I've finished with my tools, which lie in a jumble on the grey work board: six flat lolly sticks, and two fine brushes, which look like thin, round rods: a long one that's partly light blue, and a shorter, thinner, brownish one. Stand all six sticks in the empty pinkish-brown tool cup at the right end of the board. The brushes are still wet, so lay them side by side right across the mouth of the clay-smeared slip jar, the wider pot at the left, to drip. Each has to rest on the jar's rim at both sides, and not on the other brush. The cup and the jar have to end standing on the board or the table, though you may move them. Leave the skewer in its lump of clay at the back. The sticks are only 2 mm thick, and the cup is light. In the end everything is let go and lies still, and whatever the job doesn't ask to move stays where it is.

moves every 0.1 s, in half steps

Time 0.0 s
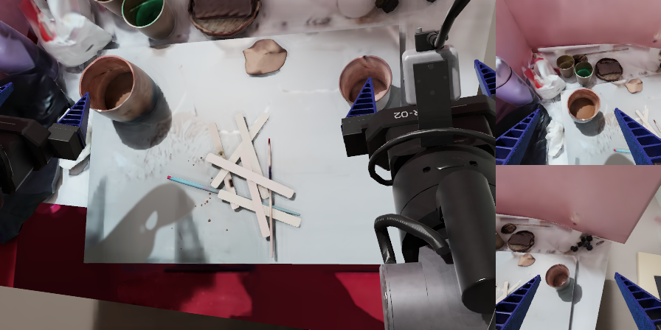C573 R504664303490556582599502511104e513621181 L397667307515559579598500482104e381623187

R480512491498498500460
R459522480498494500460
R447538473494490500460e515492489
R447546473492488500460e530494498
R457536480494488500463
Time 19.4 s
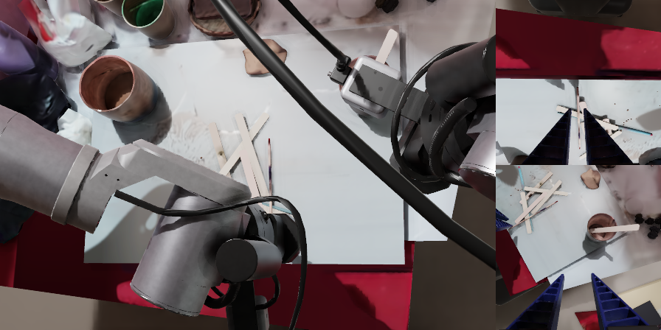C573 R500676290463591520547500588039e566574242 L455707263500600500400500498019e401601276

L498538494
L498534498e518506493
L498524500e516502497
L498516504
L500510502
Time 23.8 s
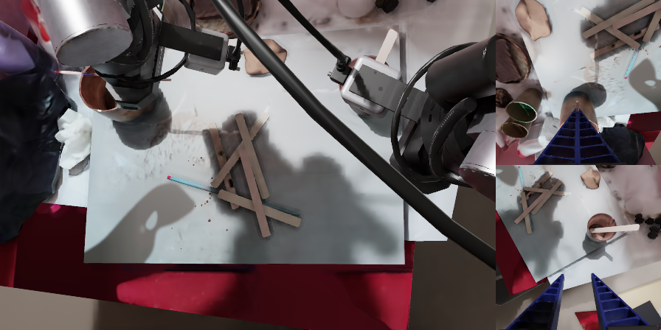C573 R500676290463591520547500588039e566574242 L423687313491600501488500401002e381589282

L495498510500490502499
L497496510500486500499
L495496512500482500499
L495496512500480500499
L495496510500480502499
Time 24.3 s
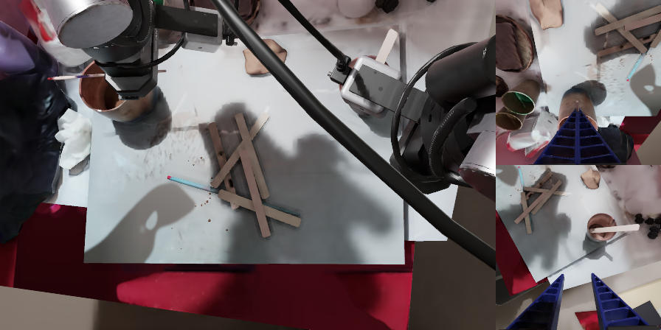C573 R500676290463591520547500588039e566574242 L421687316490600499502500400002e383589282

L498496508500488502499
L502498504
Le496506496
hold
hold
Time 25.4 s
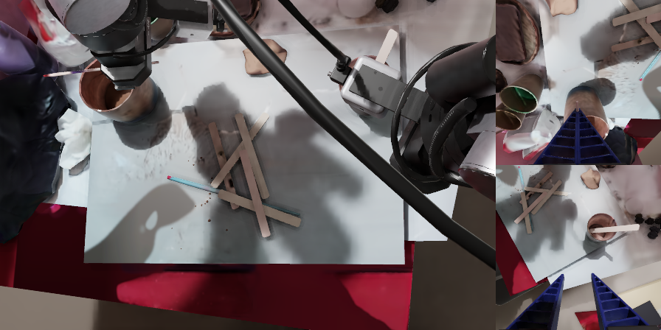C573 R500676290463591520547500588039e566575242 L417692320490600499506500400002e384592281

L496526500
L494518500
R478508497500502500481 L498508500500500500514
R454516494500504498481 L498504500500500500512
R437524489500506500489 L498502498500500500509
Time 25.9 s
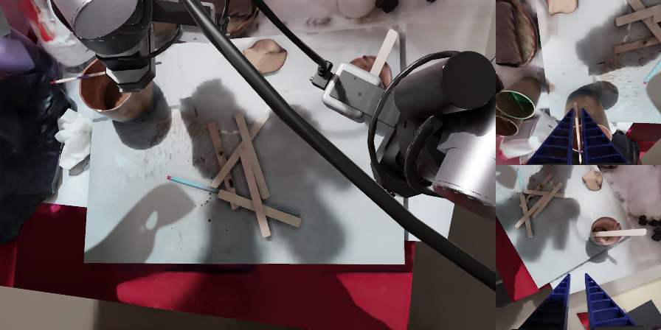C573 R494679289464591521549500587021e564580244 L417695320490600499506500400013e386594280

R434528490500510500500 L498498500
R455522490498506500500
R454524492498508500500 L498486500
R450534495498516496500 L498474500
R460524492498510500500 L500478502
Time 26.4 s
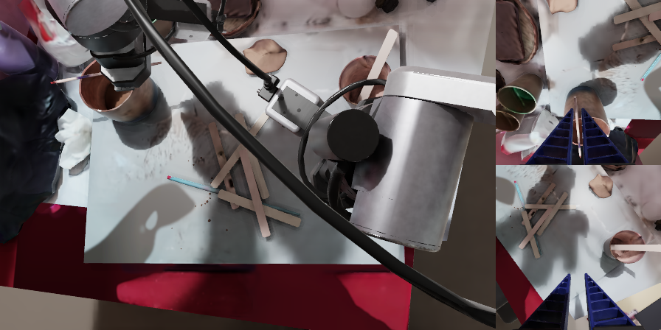C573 R480685287467591523558500582021e555594247 L416692320490599499506500400013e383592281

R464524492498512498500 L486476493500498498527
R456532494498518496500 L473470486500494496527
R445532487496518498500 L455464482500490494515
R460530492496520498500e452554493 L449464473500490492500
R468524494498516498500e462544492 L453470477500492494500
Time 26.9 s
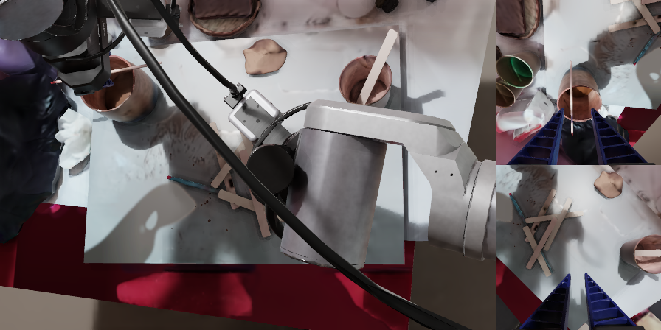C573 R470693286473593526569500572021e544607248 L406684316494600499513500401040e368587279

R468524494496518498500 L457472476500490492500
R462526496496522496500 L451466475502486492500e426486466
R474518497498514498500 L465478484500490496500e451494473
R476518495496516498500 L481484487500496496500
R470524496496524498500 L479480489500494494500
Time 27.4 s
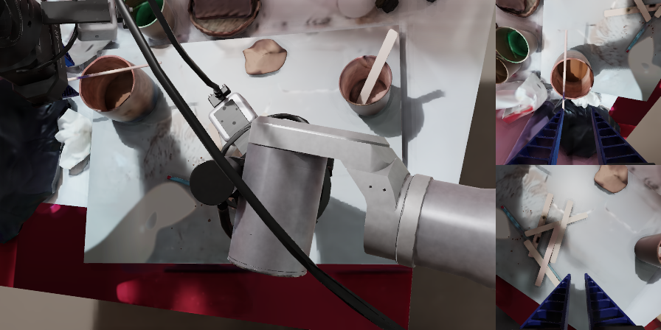C573 R462698285480594528581500559021e533615248 L397678312499600500521500402040e356584274

R460522494496524498500 L482486493
R470522494496524496500 L496496498
R470520496496524498500
R474518497496522498500
R486512499498512498500
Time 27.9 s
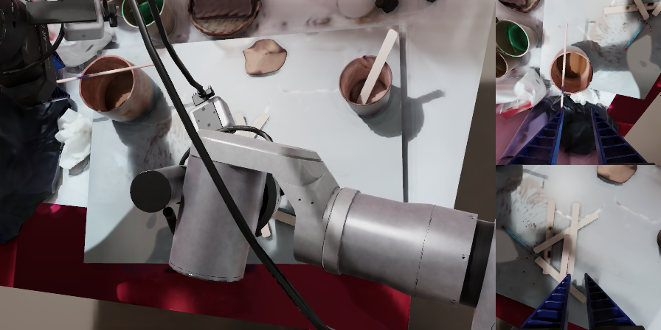C573 R454703283487595528591500542021e521621247 L396677311500600500523500403040e353582272

R488510499498510500500
R488510499498514500500
R486506497498512498500
R490506499498508498500
R490506501498508500500
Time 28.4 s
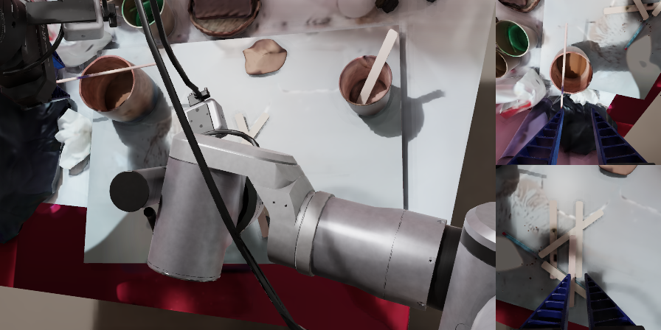C573 R450705282490596527594500534021e515623246 L396677311500600500523500403040e353582272

R492506502498508500500
R494502502
R494502502500504500500
R492504502
R494502500500504500500
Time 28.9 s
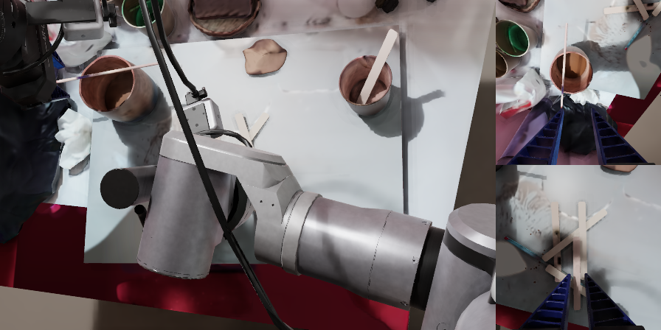C573 R448706282491596526595500530021e512623246 L396677311500600500523500403040e353582272

R498500502
hold
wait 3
R502508496
R502516494500502500500
R502526492
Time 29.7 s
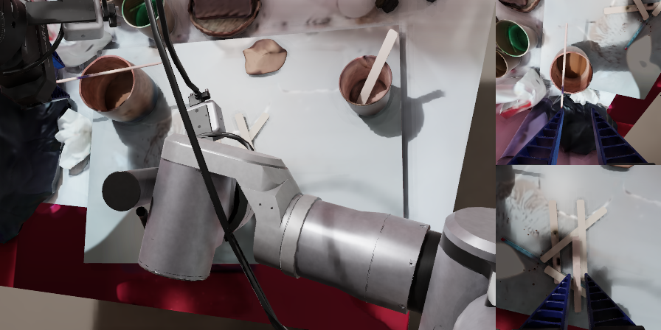C573 R449708282492596527596500528021e512624245 L396677311500600500523500403040e353582272

R500532496
R500526496
R500516498
R500510498e499494512
R500508498e499494514
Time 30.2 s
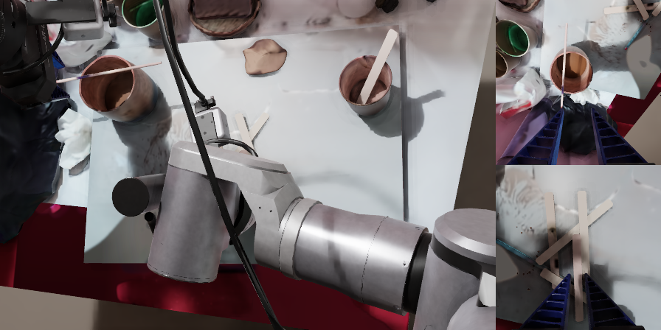C573 R448713281492596526596501528021e511624245 L396677311500600500523500403040e353582272

R502504502502500498479
R502502500500500498479
R496500496500498500490
R496500496500498502492
R496502496500500502492
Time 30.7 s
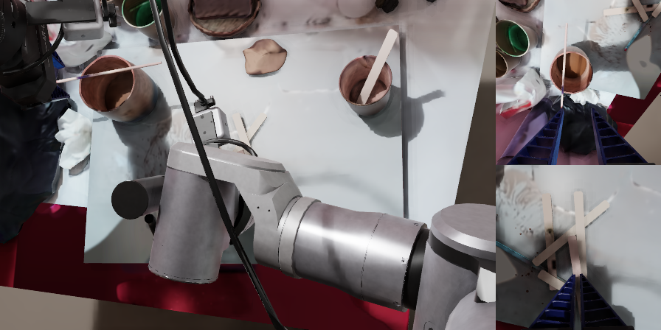C573 R449713282492596527596500528008e511623246 L396677311500600500523500403040e353582272

R500502498500500500492
hold
hold
R500490500
R502478500
R507460510514508503492
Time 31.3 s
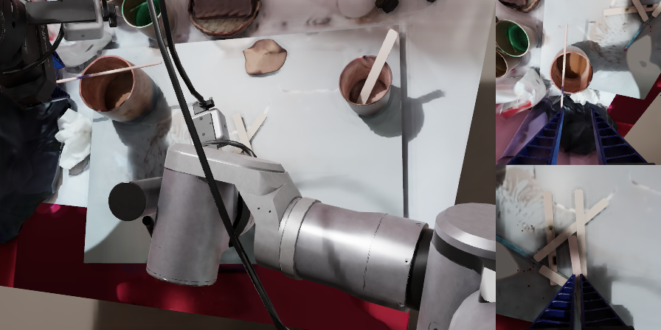C573 R449710282493595529596499527008e512623245 L396677311500600500523500403040e353582272

R515448521528516508492
R531450526532516510492
R546450539532518508492
R552456543530518506492
R548462539528516504492
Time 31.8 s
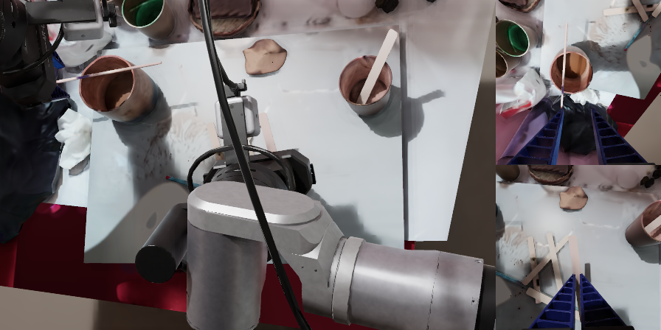C573 R460698291494583555599500511008e524623239 L396677311500600500523500403040e353582272

R537474528522510503492
R536472530522510503492
R544466538526514501492
R536470530522512501492
R538468530524514499492
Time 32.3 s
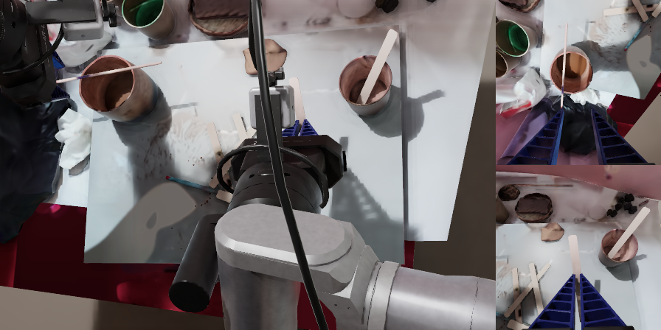C573 R470690300500569572600500499008e529623235 L396677311500600500523500403040e353582272

R546458539530518500492
R544460534532518498492
R541462528534518496492
R529470520532518496492
R523474515530518496492
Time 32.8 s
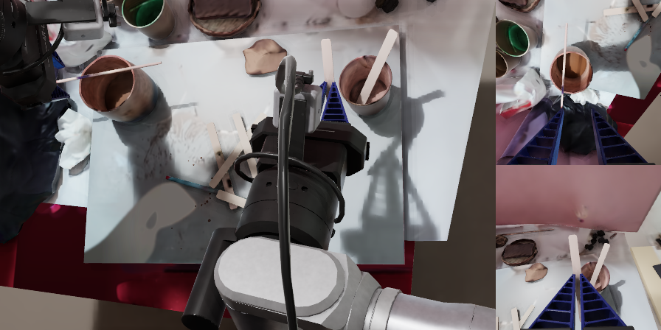C573 R479680308515544588599501483008e528625230 L396677311500600500523500403040e353582272

R512486509518512497492
R504498502504504498492e491506489
hold
hold
R500496504
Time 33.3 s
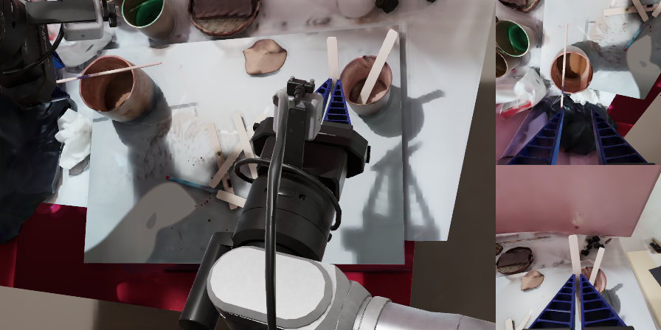C573 R480680308519540590598500479008e525626228 L396677311500600500523500403040e353582272

R500496504
R500496502
hold
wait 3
R517500515510500497492
R534498530520500495492
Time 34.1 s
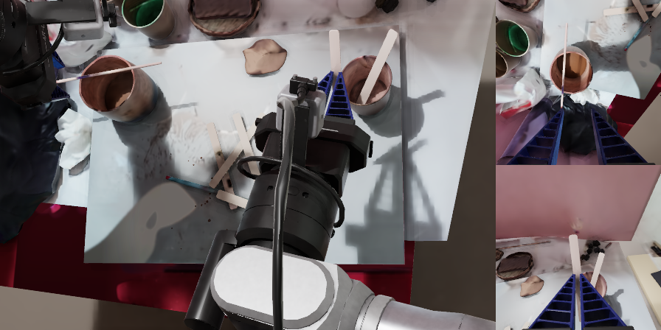C573 R482678310519535592598501479008e525626229 L396677311500600500523500403040e353582272

R544502534522500493492
R542502534522500493492
R527514527520500493492
R513526521516500495492
R500544508512498497492
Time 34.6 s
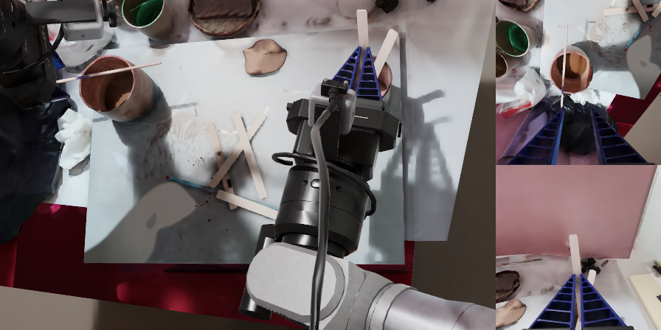C573 R489682318520517597598501479008e522627230 L396677311500600500523500403040e353582272

R502558500510500495492
R500566494504500496492
R502564494
R504538496500500496514
R502516500500500496513
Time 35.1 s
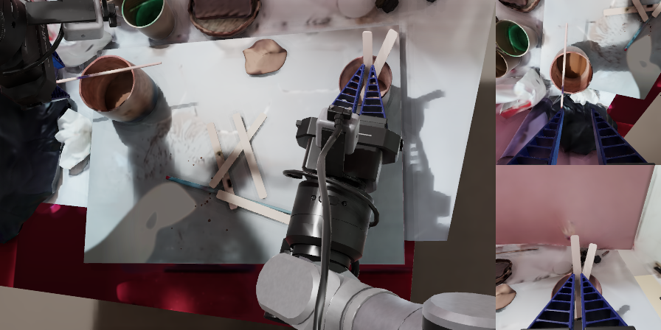C573 R489694317521513597598500479014e510629230 L396677311500600500523500403040e353582272

R498502498500498500510
R496496494
R481496477484498503500
R462494462468498506500
R440494459463498512500
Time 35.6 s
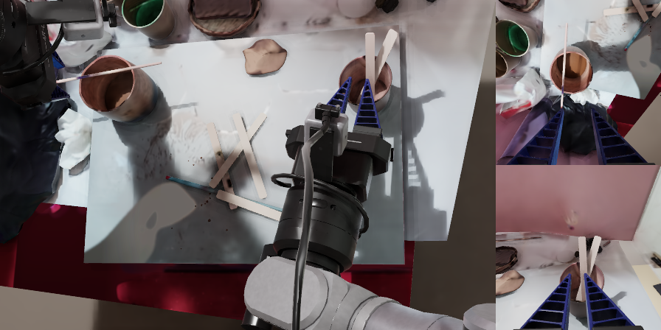C573 R485694311519528594598498481020e517628228 L396677311500600500523500403040e353582272

R434498460463496514500
R457498476477498509500
R461500480478496507500
R449512471468494506500
R439508473466490508500
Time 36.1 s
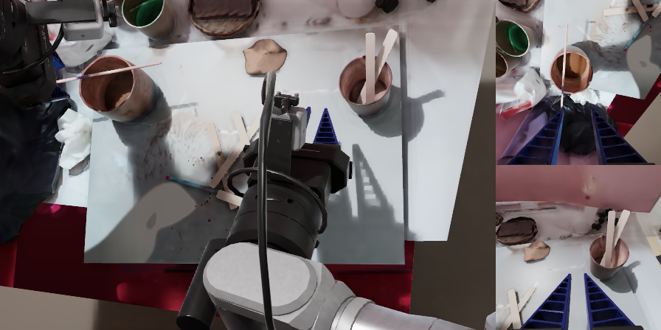C573 R471696303512555582599499486020e519628228 L396677311500600500523500403040e353582272

R441508477464488508500
R447508481466486506500
R451508483468482504500
R455510484470478500500
R459508488474474501500
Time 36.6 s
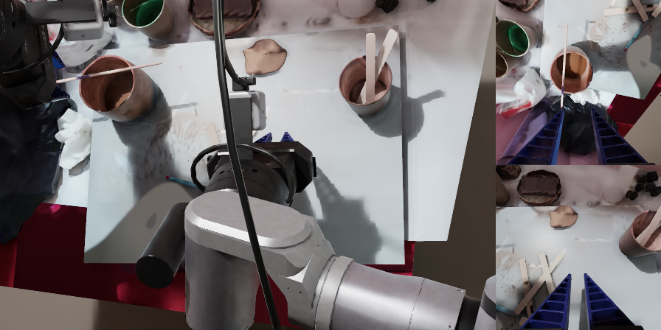C573 R458700297498579562600500504020e518627235 L396677311500600500523500403040e353582272

R463508488478470499500
R468508490484468499500
R482504497492480500500
R486506495496484498500
R482508491496480498500
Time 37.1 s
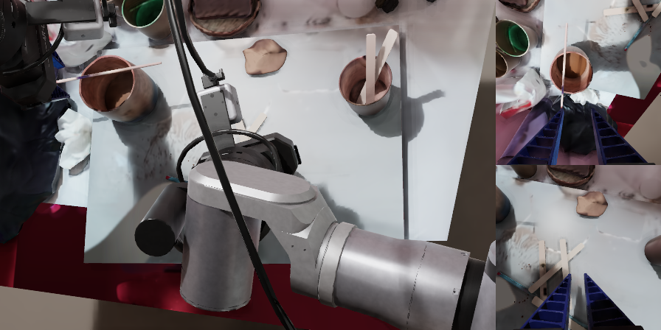C573 R452702294486585551597500525020e519624241 L396677311500600500523500403040e353582272

R486508491496482498500
R490506493498492500500
R490506493
R488508493
R492506494
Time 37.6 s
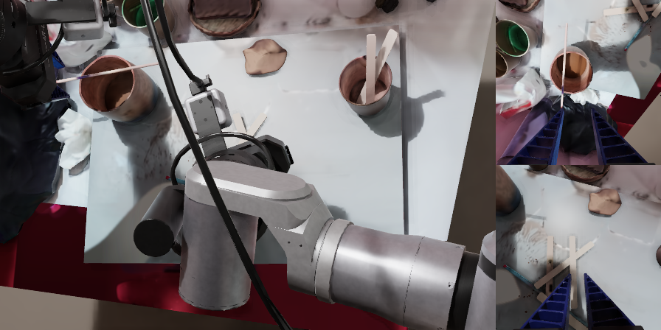C573 R449703293484585549595500531020e519624242 L396677311500600500523500403040e353582272

R492506494
R492508492
R494506492
R498504496
hold
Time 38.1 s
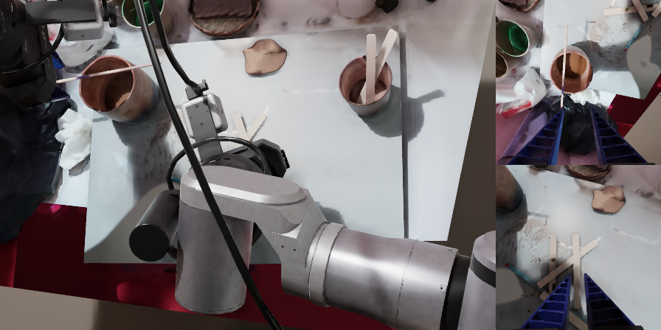C573 R448704292484586549595500531020e517624241 L396677311500600500523500403040e353582272

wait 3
R500516494
R500528492
R503530490500498498500
R502522496
R502518498
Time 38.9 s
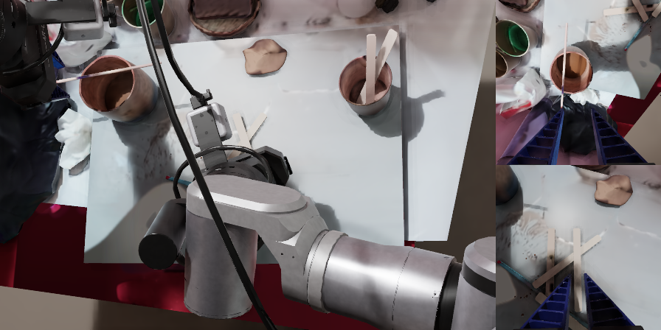C573 R448710291484585549595500532020e516625240 L396677311500600500523500403040e353582272

R502516498
R500516498
R500510498
R502510498
R502512498
